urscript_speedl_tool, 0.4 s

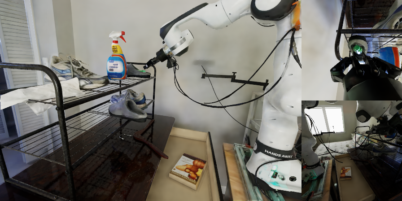R -28 54 1027, -73 58 37, -39 8 -92, 31. Camera 436, 1 27 96, 100 -5 0

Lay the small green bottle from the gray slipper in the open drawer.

speedl(in_tool([0.035, -0.001, 0.031, 0.01, 0.00, 0.09]), a=5)
rq_move(166)
